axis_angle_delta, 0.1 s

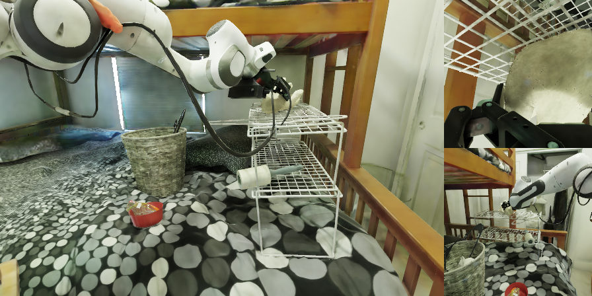R 932 53 410, 79 -4 -61, -2 100 -8, 89. Camera 218 -503 505, 60 74 -30, 78 -63 0

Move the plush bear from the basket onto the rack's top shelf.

position: -4.7 0.4 2.6; rotation: -0.78 0.46 -0.42 1.9
